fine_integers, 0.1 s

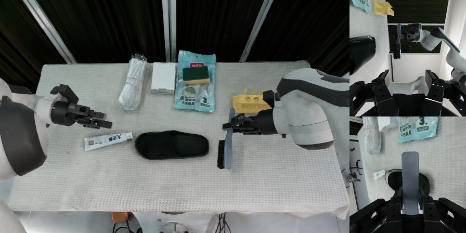R 459 -168 144, 7 72 -69, -5 -69 -72, 24. L 445 233 192, -14 -99 1, 0 1 100, 59. Camera 186 6 855, 40 1 -92, 5 -100 0
45910,-16760,14420,-23297,951,-560,2383,44521,23281,19216,15619,-1104,-1097,5949

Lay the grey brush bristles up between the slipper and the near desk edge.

47054,-11106,16418,-19793,967,-863,2,43923,18762,19119,15684,-1094,-1083,6000
